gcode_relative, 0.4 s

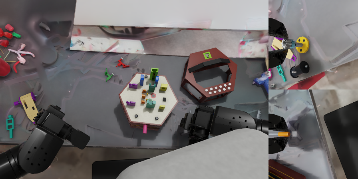R 284 -162 13, 11 -4 -99, 34 94 0, 11. L 340 371 77, 30 38 -87, -82 57 -3, 25. Camera 151 56 914, 31 -2 -95, -5 -100 0

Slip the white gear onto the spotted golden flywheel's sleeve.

T1 G91 G1 X0.0 Y0.0 Z0.0 A0.0 B0.0 C0.0 S0.0
T2 G91 G1 X1.0 Y3.3 Z-4.1 A0.6 B0.1 C-0.5 S0.2
